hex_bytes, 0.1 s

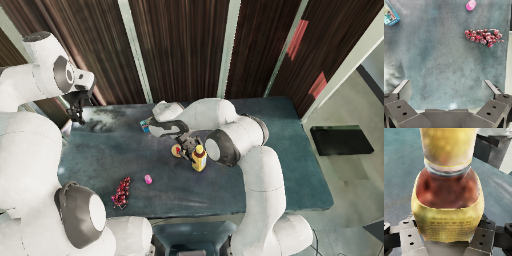R 25 1006 522, 60 60 -53, -67 0 -75, 54. L -415 668 536, 0 100 0, 1 0 -100, 85. Camera 1111, -1 82 57, 100 1 0

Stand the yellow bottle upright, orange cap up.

7F4800808800800800000800800800800800800001
